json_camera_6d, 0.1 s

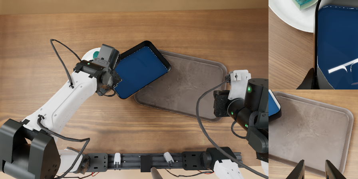R 278 14 565, -2 -36 93, 100 -5 0, 26. L -101 -24 725, 4 8 100, 81 -59 2, 3. Camera 790, -1 -30 -95
{"right": {"position": [0.278, 0.014, 0.565], "rotation": [-0.044, -0.930, -0.365, 0.999, -0.047, 0.001], "gripper": 0.026}, "left": {"position": [-0.101, -0.024, 0.725], "rotation": [-0.592, -0.801, 0.087, 0.805, -0.592, 0.020], "gripper": 0.003}}

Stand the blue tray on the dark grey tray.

{"right": {"position": [0.278, 0.014, 0.565], "rotation": [-0.043, -0.930, -0.365, 0.999, -0.046, 0.001], "gripper": 0.027}, "left": {"position": [-0.017, -0.065, 0.716], "rotation": [-0.285, -0.953, 0.107, 0.940, -0.300, -0.165], "gripper": 0.000}}
